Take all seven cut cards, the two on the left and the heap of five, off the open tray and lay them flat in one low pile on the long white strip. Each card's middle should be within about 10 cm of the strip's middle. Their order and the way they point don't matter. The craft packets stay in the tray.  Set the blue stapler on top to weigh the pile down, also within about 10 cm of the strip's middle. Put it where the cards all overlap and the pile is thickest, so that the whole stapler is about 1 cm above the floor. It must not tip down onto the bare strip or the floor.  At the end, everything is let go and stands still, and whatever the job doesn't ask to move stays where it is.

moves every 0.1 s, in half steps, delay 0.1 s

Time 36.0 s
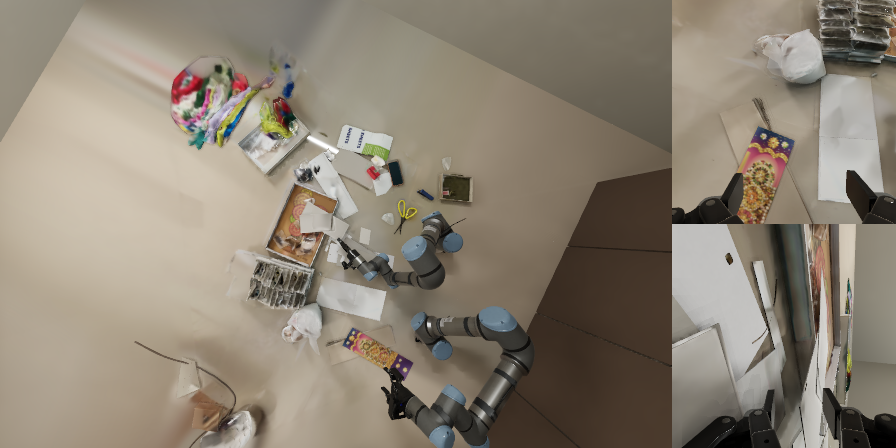C587 R499848246439539569474408529044 L547755087453588508515499599088

R471508529500500500484
R484502516502500501476
R491494507503500502478
R495480504504500505480
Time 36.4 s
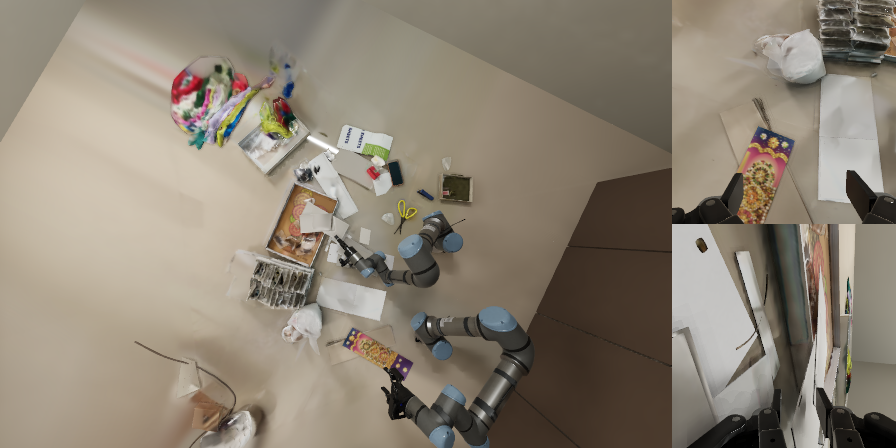C587 R495848250439539569474408529030 L547755087453588508515499599088

R495466504506500506487
R495454504506500506487
R492442505508500507492
R489432507507500509487
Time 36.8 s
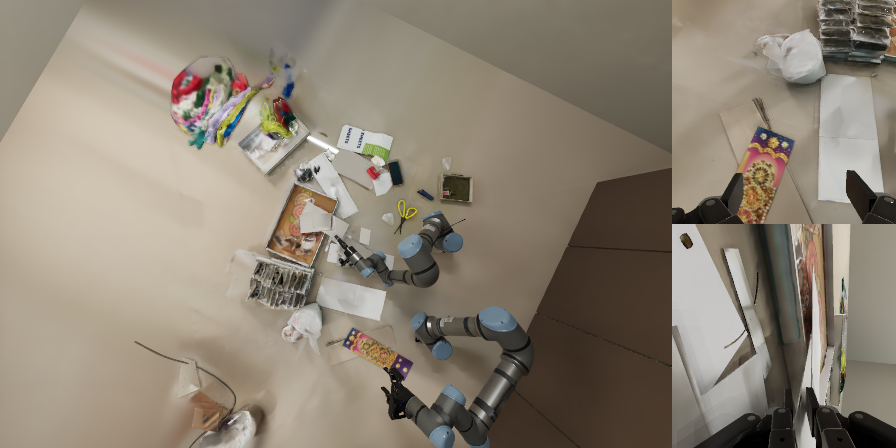C587 R495845251438536570475407527014 L547755087453588508515499599088

R488428509508500510489
R488422509507500509489
R490418508505500508491
R492416505504500505493
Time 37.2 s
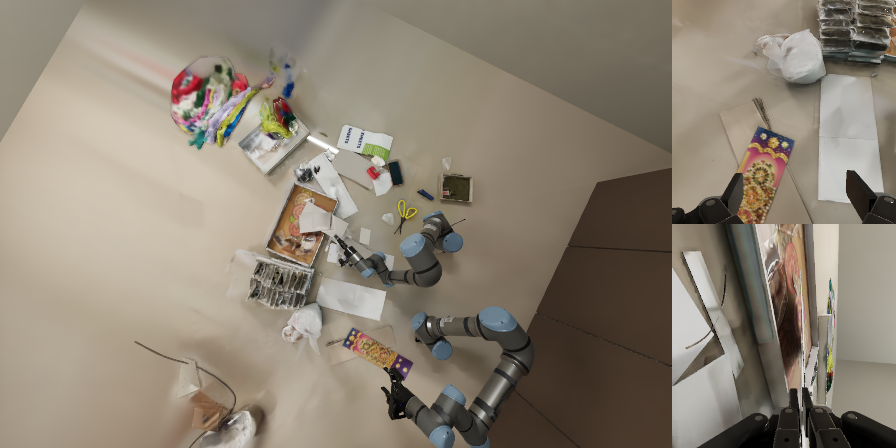C587 R494837252437532571478405524005 L547755087453588508515499599088

R496418502
R497436501
R497454501
R498472499
